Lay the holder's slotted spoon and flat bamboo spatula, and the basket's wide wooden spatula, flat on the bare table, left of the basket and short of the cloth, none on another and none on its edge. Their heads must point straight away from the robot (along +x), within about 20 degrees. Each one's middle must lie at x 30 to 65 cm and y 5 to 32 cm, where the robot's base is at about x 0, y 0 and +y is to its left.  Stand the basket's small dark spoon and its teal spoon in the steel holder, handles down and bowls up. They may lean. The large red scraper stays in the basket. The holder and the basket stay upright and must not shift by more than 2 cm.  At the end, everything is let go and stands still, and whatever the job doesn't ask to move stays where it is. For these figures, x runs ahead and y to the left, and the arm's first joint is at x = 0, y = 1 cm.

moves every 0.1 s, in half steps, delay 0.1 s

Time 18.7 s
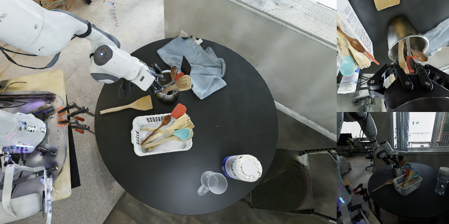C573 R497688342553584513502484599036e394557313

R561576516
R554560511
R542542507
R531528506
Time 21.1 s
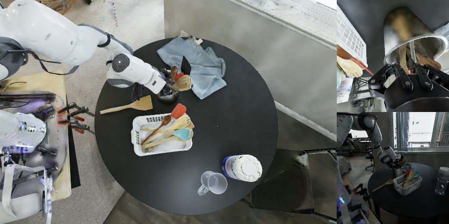C573 R506699344554583513502483599023e403569314

R497498498500500500477
R497498498500500500477
R497498498500500500477
R497498498
R496498499
R496498499
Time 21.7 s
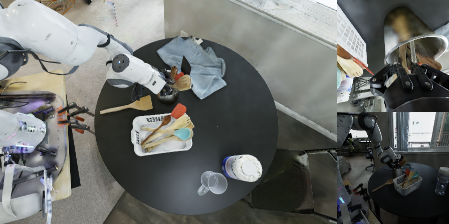C573 R506699344554583513502483599023e403568314

R496498499
R497478500
R497458500
R500426500
R500404500
R501370498
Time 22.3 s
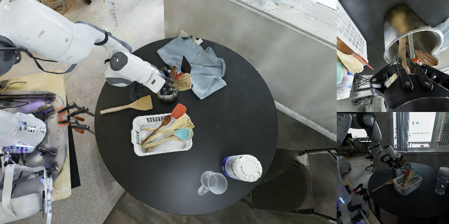C573 R507692343555582514501483598023e399564314

R500346500
R499332502
R496326505
R494354505
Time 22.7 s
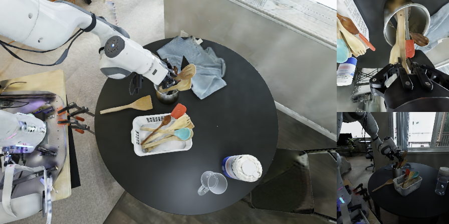C573 R509668342555582513501484599023e389553313

R492382507
R492432507
R494468508
R497492510
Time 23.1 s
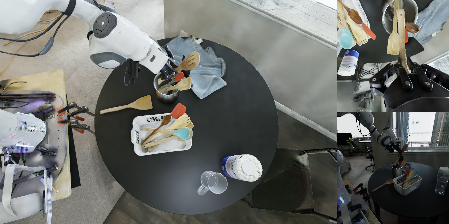C573 R509654342555583514502482598023e380546312

R500500513
R502498514
R505494514
R507494513
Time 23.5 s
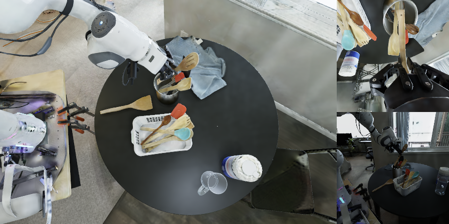C573 R508654342554583513502483599023e379545312

R508494509
R511496506
R510498503
R509500502
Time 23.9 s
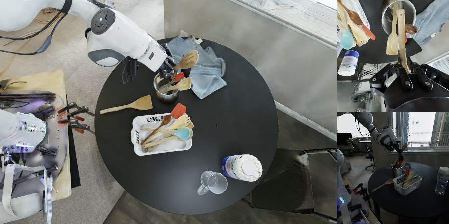C573 R508653343554583514502483599023e379545313

R507502500
R504504501
R504504501
R503504500
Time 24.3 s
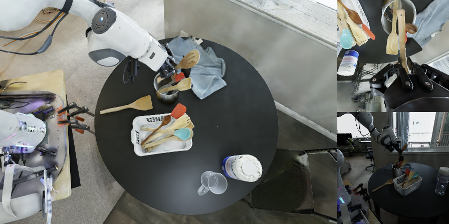C573 R508653343554583513501483599023e379546313

hold
hold
hold
hold
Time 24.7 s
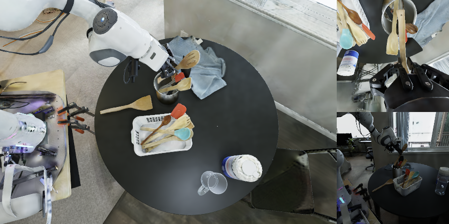C573 R509654343554583513501483599023e379546314

R477516500497498508490
R454534500493496515490
R415562503489494527490
R384584504486492535490
R358598505484490541490
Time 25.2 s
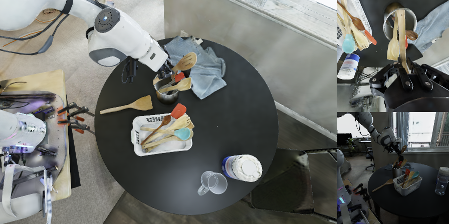C573 R501661344544589511501488599023e378546315

R346602503483490542490
R343602501482490544490
R344598499482490544490
R347598499482488544490
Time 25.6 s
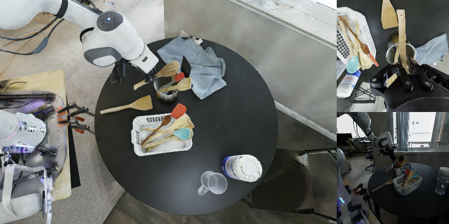C573 R480677345522597503497497600023e376546318

R350598499482488544490
R350602502483488545490
R351604504483488545490
R354608507483488545490
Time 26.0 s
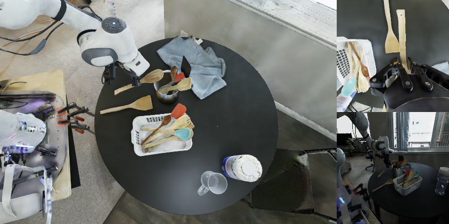C573 R458691345499600494491506599023e377549322

R357610509483488545490
R380620519481488551490
R404630530480488555490
R455630536486490545490
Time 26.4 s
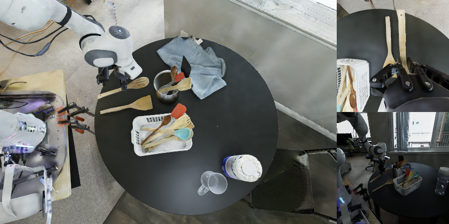C573 R437707345475595482482514597023e381557329

R492632537492494534490
R514616528497498520490
R520596523502498514490
R514568521506500509490
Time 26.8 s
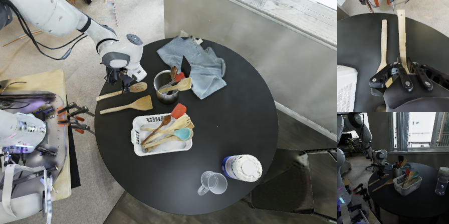C573 R437724347465590474478519596023e389572337

R507548520507500508490
R499526522510502507490
R493512520510502507490
R491502518510502507490
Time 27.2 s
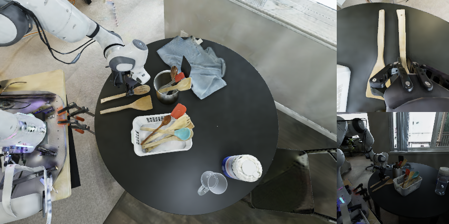C573 R439730348465590474477519596023e392578339

R489498514508500506490
R489498514508500506490
R489500512506500505490
R492498507505502504490
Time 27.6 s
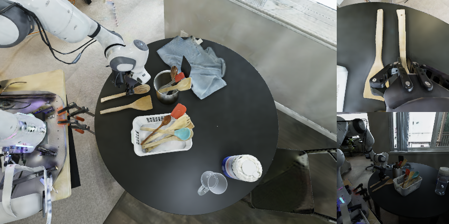C573 R439730350463590476477516596023e393579338

R495498504
R497496500
R498496499
R497496500
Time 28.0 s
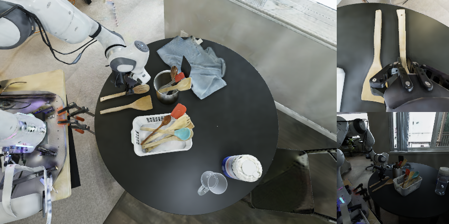C573 R438730350462590477477515596023e394579338

R497496500
R497496500
R498496499
R498496499
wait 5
R498500496500500500514
R500500497500500500514
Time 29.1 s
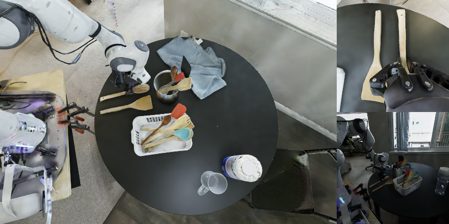C573 R438730350462590478477515596023e393579337

R500500500500500500514
R500500500500500500506
hold
hold
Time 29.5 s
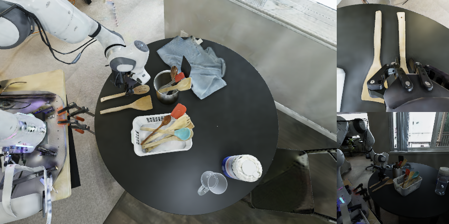C573 R438730350462590478478514596037e393577337

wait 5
R494472498
R485444496
R503410490504502488506
R521382483507504478505
R568374474513508460515
R603378468518510446510
